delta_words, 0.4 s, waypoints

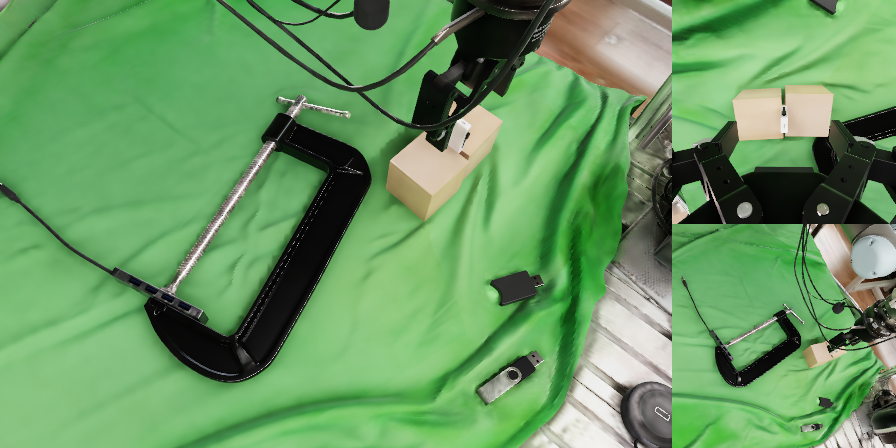R 126 448 343, 0 100 -1, -71 -1 -70, 87. Camera 563, 0 89 45, 100 0 0

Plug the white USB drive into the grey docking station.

R left 1 down 21 away 1 tipaway 0 close 49
